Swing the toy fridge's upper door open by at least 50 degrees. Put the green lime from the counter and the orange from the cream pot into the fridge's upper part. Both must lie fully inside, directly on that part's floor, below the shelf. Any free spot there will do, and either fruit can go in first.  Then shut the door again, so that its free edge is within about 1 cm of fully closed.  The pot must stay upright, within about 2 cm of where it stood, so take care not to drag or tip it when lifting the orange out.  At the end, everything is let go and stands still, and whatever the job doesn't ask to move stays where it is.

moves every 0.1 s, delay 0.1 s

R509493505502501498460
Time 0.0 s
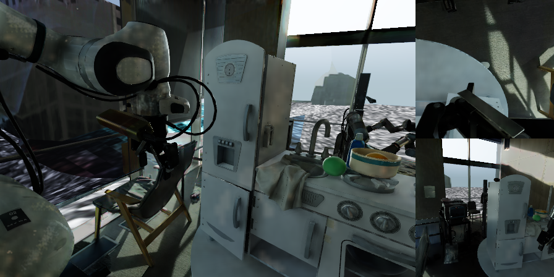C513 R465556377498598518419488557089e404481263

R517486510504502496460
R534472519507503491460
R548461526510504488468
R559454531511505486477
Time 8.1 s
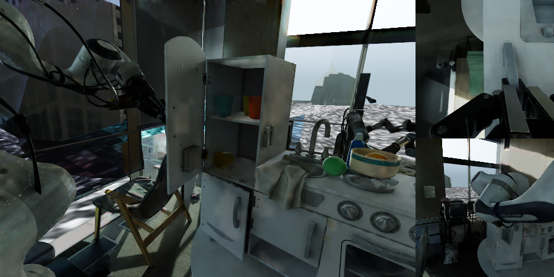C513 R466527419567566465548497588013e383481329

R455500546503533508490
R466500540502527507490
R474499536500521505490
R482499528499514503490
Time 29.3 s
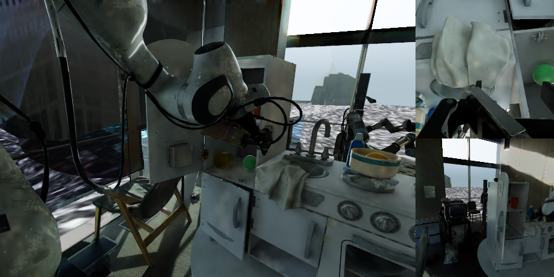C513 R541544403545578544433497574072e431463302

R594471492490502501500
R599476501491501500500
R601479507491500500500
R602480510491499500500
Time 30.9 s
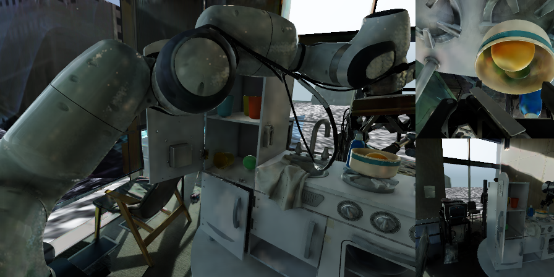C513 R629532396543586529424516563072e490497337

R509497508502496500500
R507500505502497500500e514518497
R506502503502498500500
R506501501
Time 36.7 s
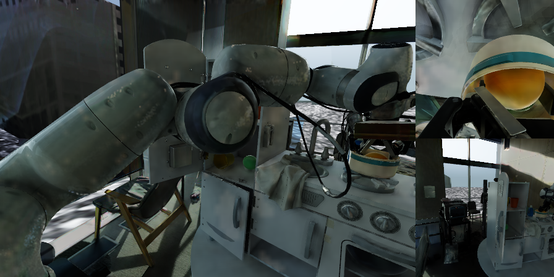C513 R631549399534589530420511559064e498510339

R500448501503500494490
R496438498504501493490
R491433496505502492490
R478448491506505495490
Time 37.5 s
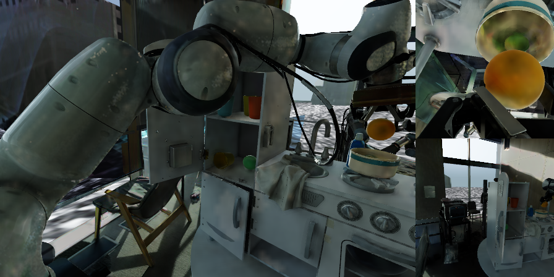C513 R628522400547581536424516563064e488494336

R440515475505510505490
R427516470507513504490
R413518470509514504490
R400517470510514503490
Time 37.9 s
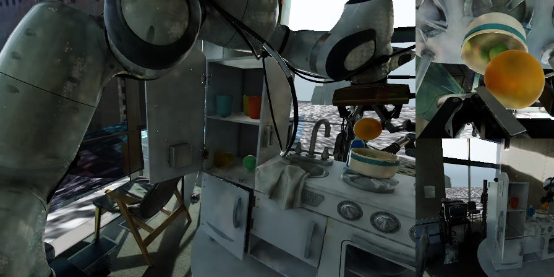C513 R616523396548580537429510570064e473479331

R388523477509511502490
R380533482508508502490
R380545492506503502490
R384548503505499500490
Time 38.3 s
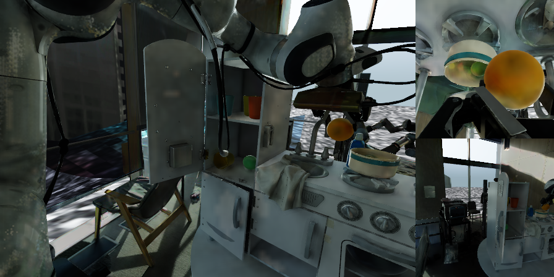C513 R593525394551577540437502577064e454468321

R392543512505496497490
R399538517505495495490
R403536520505494495490
R406534521505494494490
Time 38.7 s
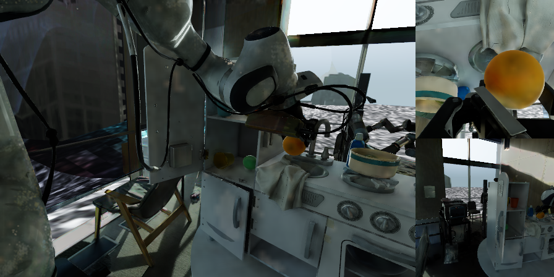C513 R565538401549575545433499574064e440463313

R410533524505493494490
R413533526506493494490
R422533535507493495490
R431533543508494495490
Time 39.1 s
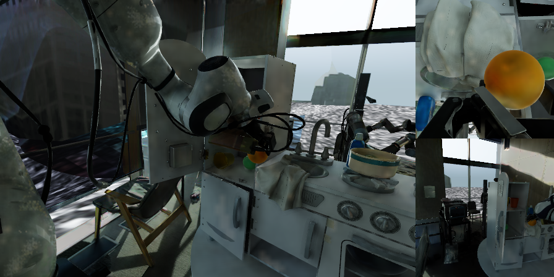C513 R541549412548571552426501568064e435463311

R452533552508495495490
R471534558507496495490
R496534557506498496490
R516531555505499496490
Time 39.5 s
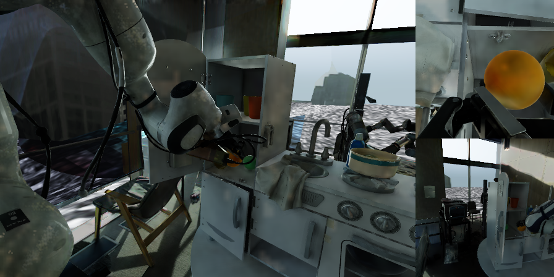C513 R526558428547565559422499562064e439464318

R532527553504500496490
R539524552504500497490
R536522549504500497490
R533521545505500497490
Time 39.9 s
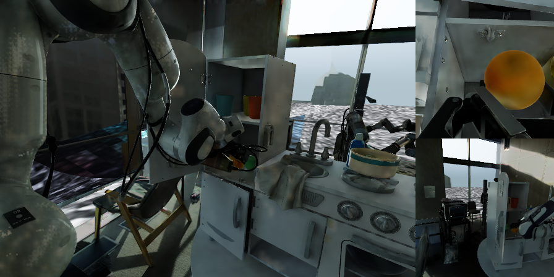C513 R533567442548564560421500562064e449469334

R524519536505500498490
R515518529504500498490
R508514521504499499490
R504510516504499499490
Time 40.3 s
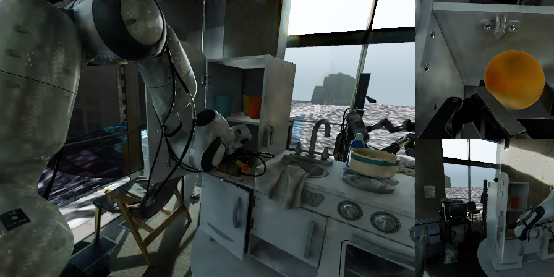C513 R541575450549563560422501562064e456476345

R500504511504499499490
R498499507504499499490
R496498504503499499490
R494498503
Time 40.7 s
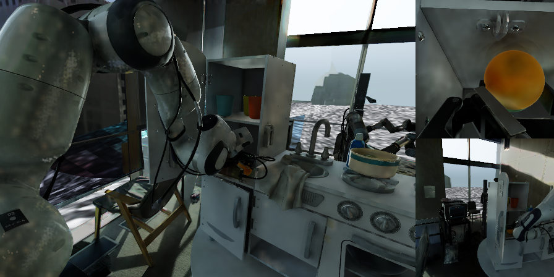C513 R543577453550562561422501562064e458479348

R494498502
R494498502
R495498502502499500514
R496499500501500500514
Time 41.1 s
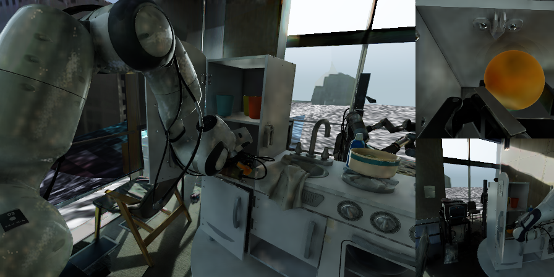C513 R543577454549561562422500562064e459479349

R497498498501500500514
R498499498500500500508
R498500497
R498500497
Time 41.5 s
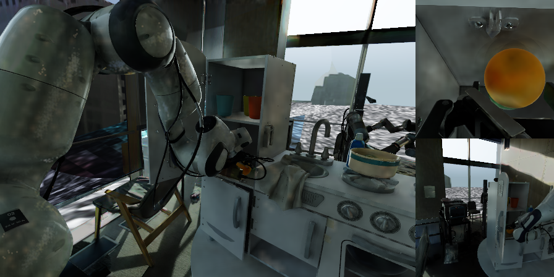C513 R542577454549560563421500562078e459479349

R498499498
R499499498
R499498499
R499498499
R499498499
R499498499
R499499499
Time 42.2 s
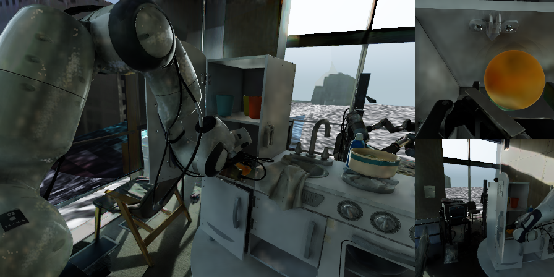C513 R542577454549560563421500562078e459479349

hold
hold
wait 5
R494493490
R487487481
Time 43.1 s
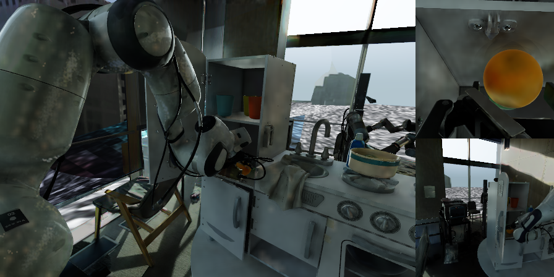C513 R541577454549560563421500562078e458478348

R476476468498500502500
R467467458496499503500
R458457446490498507500
R451451438486497510500
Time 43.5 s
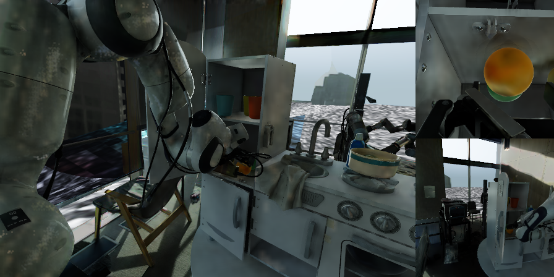C513 R536572447548562562421500562078e453473340

R443446435485499512460
R438444434485502512460
R435447436486508511460
R432450442488512510460
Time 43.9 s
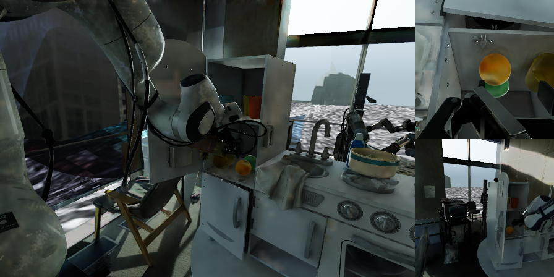C513 R521557432538576552421498561061e437464316

R429453449490517509460
R429455453492520508460
R431456456492522507462e438521446
R433455458493522506471e446523453
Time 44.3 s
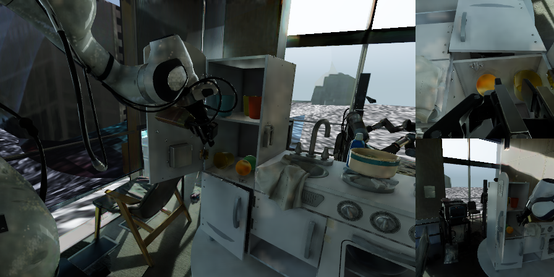C513 R499543418535586537431496572025e416465296

R433455462494522506480
R431452468494522506489
R427451480496521505500
R422450492498519504500
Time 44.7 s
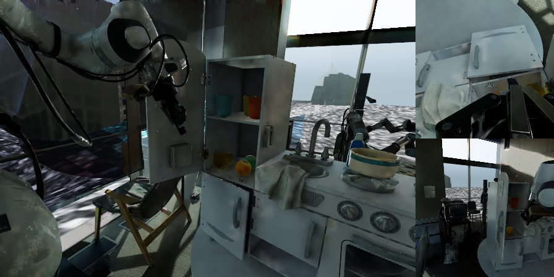C513 R478531404536591522449499586000e402472283

R421452510500516501500
R420455523501514498500
R422459539502510495500
R424462550503508494500
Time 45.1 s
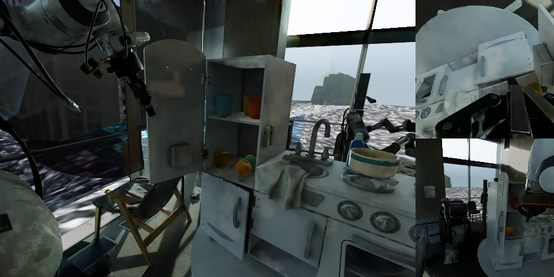C513 R456518403541590515464501593000e395477280

R432464562504507492500
R439465570504506491500
R477472578503504492500
R511478583502503494500
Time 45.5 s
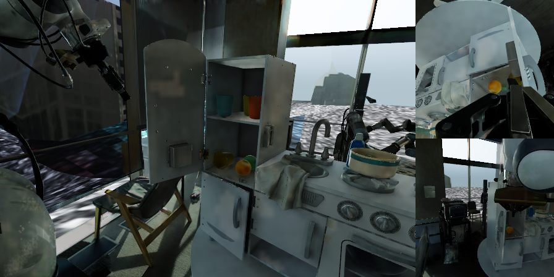C513 R435508416553583517470500595000e391476287

R537486570
R549492559501499502500
R542495535502497504500
R532496513501494503500
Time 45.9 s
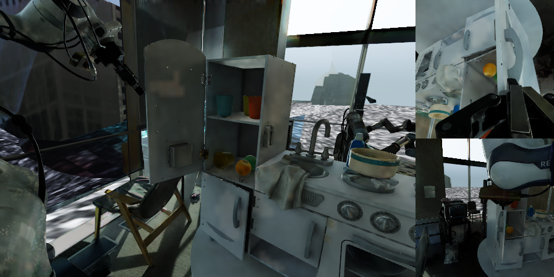C513 R445505430558580514474501597000e393472301

R526494495501492501500
R523494484502491500500
R533495474503488498500
R543497466503487497500
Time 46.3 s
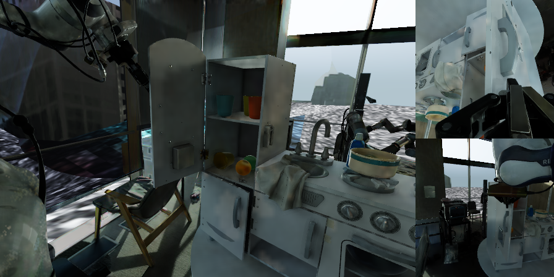C513 R454504426556581516471501596000e396470299

R553499464503485497500
R559500465504484496500
R563502471504483496500
R565503476504482495500
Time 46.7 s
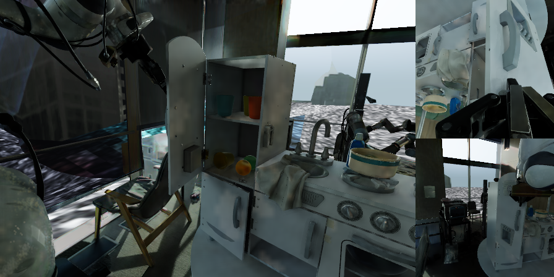C513 R471503414556579523461501592000e395473288

R567503485504482495500
R569502492504483494500
R572500502503483494500
R573499510503483494500
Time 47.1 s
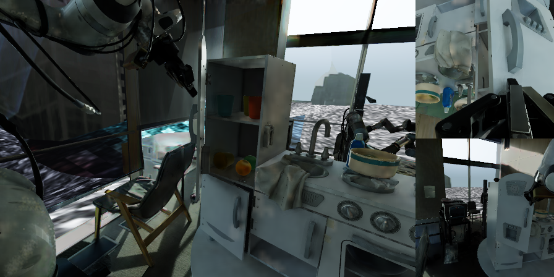C513 R492504405555576535448499585000e398474281

R574499522503483494500
R576499531503484494500
R573499539502485495500
R570496545501485496500
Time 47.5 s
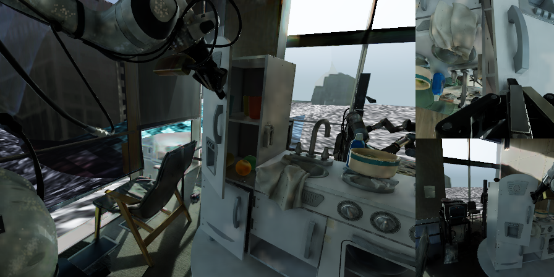C513 R513505406552572545436498577000e407470284

R560493548500487497500
R552492548501489498500
R543491546501491499500
R538491544501492499500
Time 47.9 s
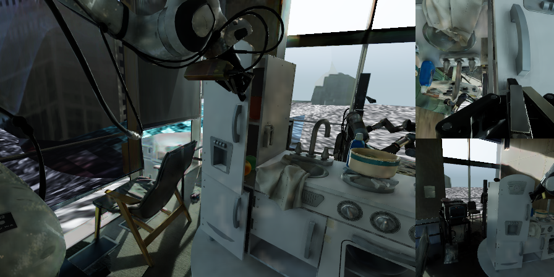C513 R528506413548572550428500570000e421465291

R531491538501493498500
R526491534502494498500
R519492527502496498500
R514492522502497498500
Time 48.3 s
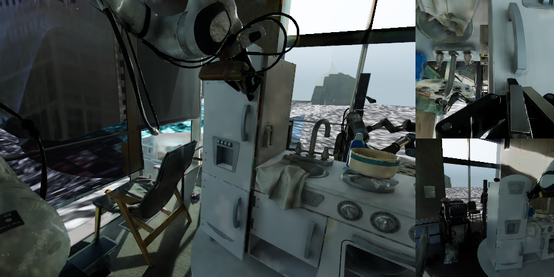C513 R535506419546572552425500566000e428463298

R511492518502498498500
R509492516502498499500
R508492515502498499500
R508493515502498499500
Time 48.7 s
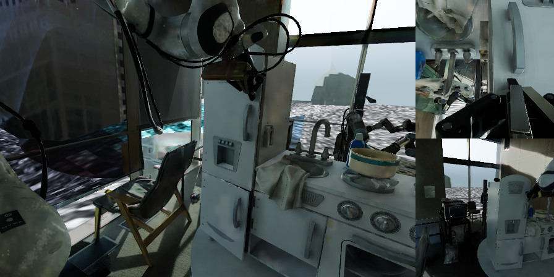C513 R537505421546572552425500566000e429463300

R508495513
R506497510
R504499506
R501499502
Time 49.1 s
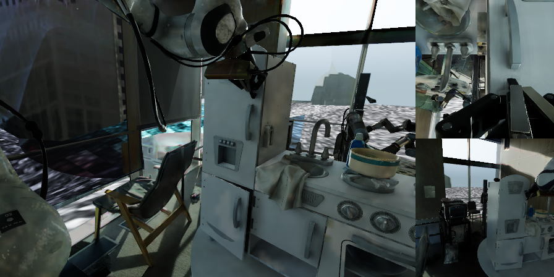C513 R538504424545571554424500565000e431463302

R494498493501500499540
R486496484501500499540
R477494472501500499540
R468494460500500500540
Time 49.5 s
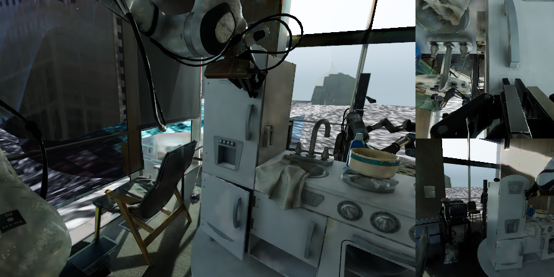C513 R538503423545571554423499564016e430463301

R465496456500500500540
R465499456499500500540
R472503464498500500540
R479507472497501500540
